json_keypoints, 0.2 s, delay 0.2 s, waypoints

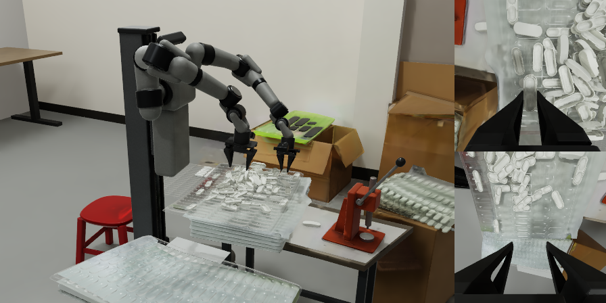R 330 -148 269, -9 -2 -100, 100 5 -9, 59. L 414 181 142, 2 -34 -94, -100 -4 -1, 23. Camera 872 -1632 899, -35 87 -34, 93 37 0
{"right": {"points": [340.8, -145.6, 388.7, 291.2, -149.5, 272.6, 369.5, -145.9, 265.7]}, "left": {"points": [412.0, 221.3, 254.6, 393.1, 179.7, 141.6, 435.7, 181.5, 141.9]}}

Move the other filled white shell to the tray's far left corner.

{"right": {"points": [340.7, -146.0, 388.6, 290.5, -149.7, 272.6, 369.9, -145.9, 265.6]}, "left": {"points": [409.7, 269.8, 243.4, 393.7, 228.0, 130.7, 428.8, 230.1, 130.4]}}
